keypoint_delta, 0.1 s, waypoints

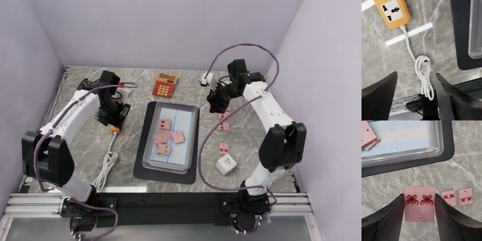R 180 743 555, -59 78 22, 28 -7 96, 43. L -220 781 465, 10 97 23, 92 0 -39, 57. Camera 933, 6 84 54, 100 -7 0

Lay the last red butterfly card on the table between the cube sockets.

R550502472498496491487499482 L500500498496499505504498501
